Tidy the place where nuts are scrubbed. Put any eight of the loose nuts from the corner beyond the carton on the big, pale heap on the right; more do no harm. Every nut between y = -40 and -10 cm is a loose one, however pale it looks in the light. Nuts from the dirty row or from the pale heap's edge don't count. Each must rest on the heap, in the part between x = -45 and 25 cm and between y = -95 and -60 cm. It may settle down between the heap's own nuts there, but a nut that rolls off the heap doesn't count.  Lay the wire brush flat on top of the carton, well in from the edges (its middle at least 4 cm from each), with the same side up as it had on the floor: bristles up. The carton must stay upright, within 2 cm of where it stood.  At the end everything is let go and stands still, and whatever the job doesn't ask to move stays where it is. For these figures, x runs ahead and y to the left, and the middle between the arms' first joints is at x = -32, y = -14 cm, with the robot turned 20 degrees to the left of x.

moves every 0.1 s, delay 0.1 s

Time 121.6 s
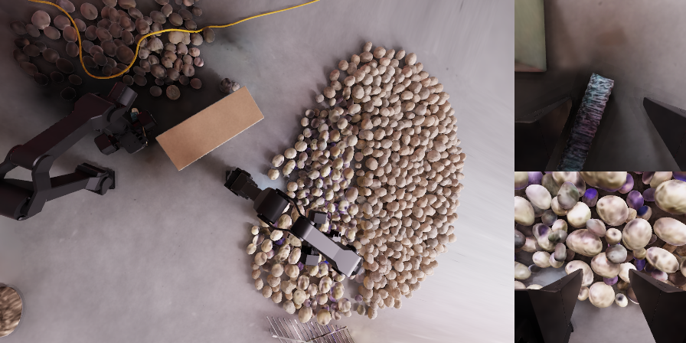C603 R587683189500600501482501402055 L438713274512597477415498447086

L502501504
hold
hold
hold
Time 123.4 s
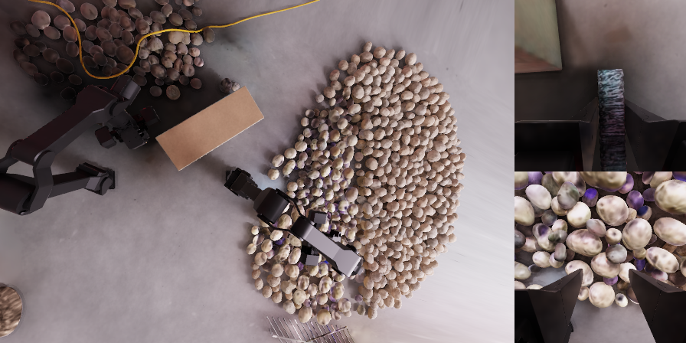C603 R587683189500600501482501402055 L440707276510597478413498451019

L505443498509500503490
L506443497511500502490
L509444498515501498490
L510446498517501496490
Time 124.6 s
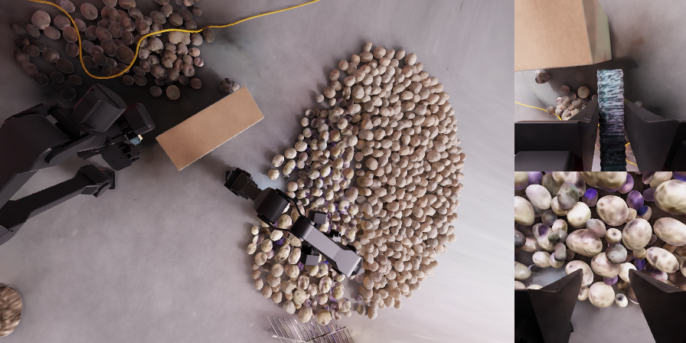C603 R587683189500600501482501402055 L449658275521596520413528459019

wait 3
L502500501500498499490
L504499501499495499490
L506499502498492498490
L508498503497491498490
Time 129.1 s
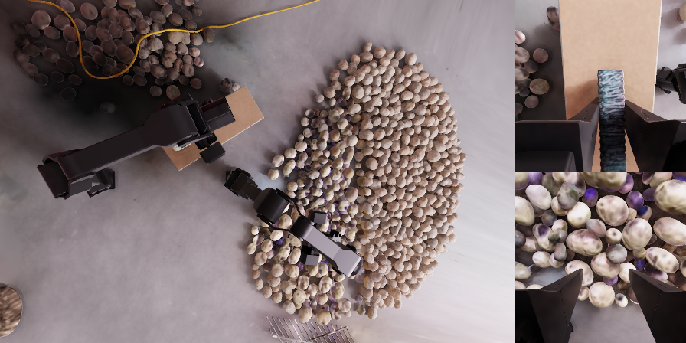C603 R587683189500600501483501402055 L496668275517598511554500416019

L500505500
L500504500
L500504500
L500504500
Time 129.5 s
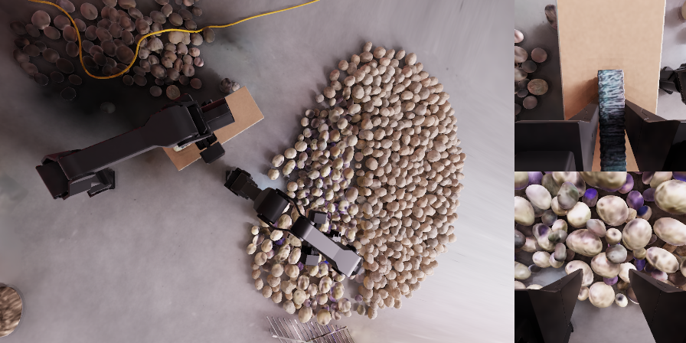C603 R587683189500600501483501402055 L496670275517598511554500416019

L500505500
L500500500
L500500500
hold
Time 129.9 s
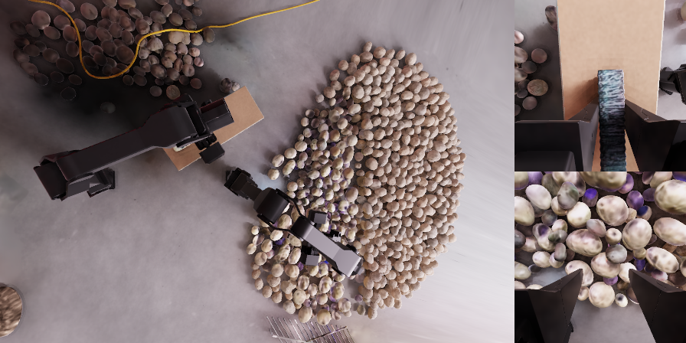C603 R587683189500600501483501402055 L496670275517598511554500416019

hold
hold
L500501500500500500532
L500501500500500500532
L500501500500500500529
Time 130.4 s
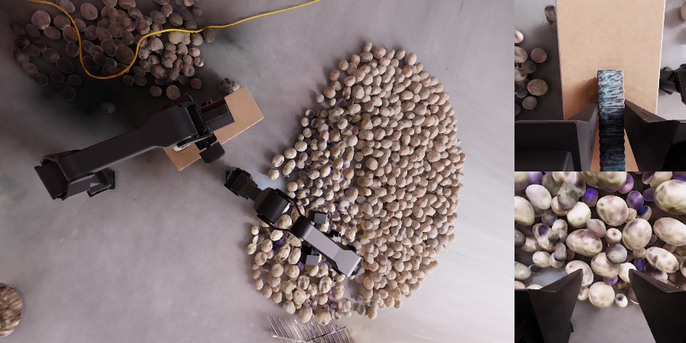C603 R587683189500600501483501402055 L496670275517598511554500416032

L500500500500500499508
hold
hold
hold
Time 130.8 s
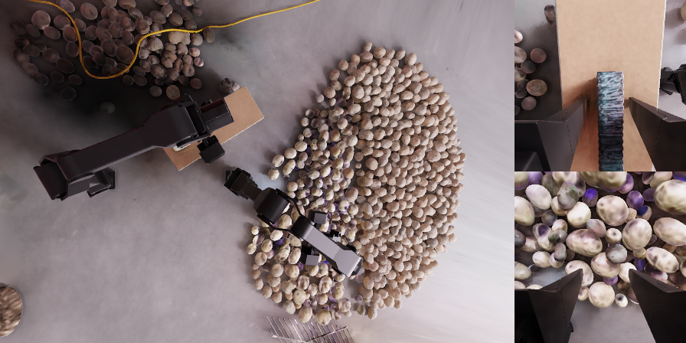C603 R587683189500600501483501402055 L496670275518598511554500416050

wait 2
L499489500
L498478500
L494463497501500495500
L490456495502500491500
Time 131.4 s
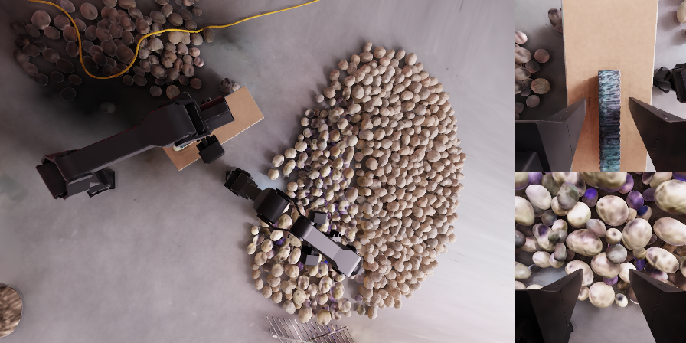C603 R587683189500600501483501402055 L495664275518598511554500416050

L489461494503499489500
L489469494503499488500
L494485497502500493500
L498495499
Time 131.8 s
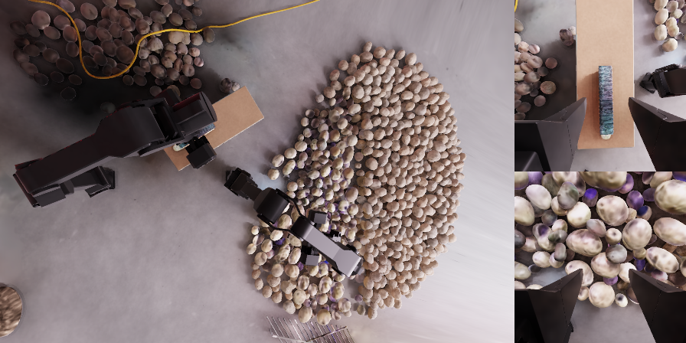C603 R587683189500600501483501402055 L491651273532594515554495416050

hold
hold
hold
hold
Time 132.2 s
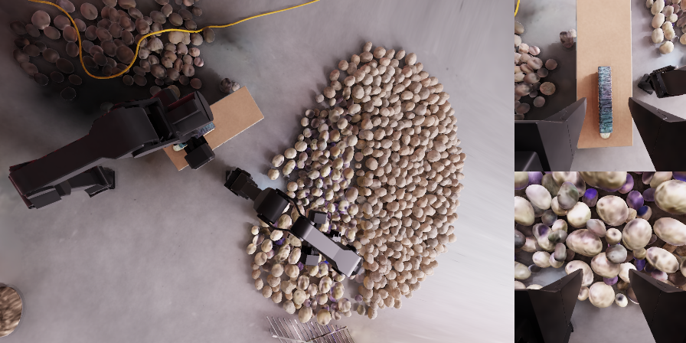C603 R587683189500600501483501402055 L491650273533593515554494416050

hold
hold
hold
hold
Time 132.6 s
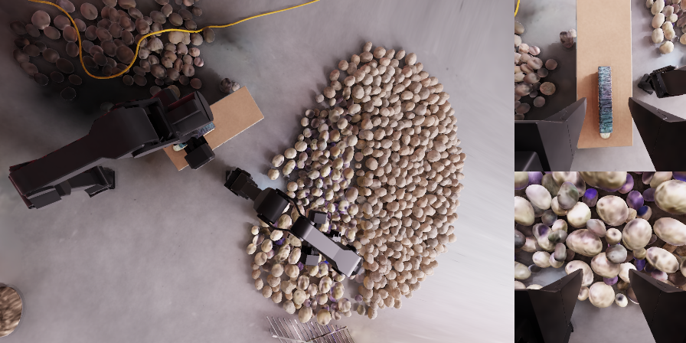C603 R587683189500600501483501402055 L491650273533593515554494416050

hold
hold
hold
hold
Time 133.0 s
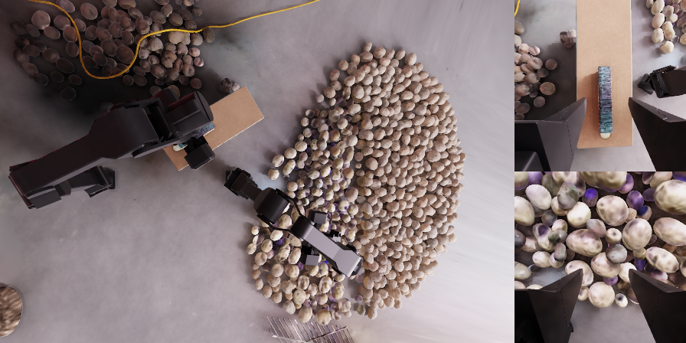C603 R587683189500600501483501402055 L491650273533593515554494416050

hold
hold
hold
hold
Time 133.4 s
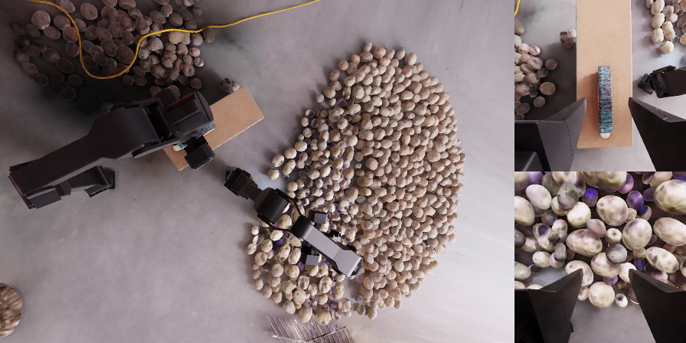C603 R587683189500600501483501402055 L491650273533593515554494416050

done
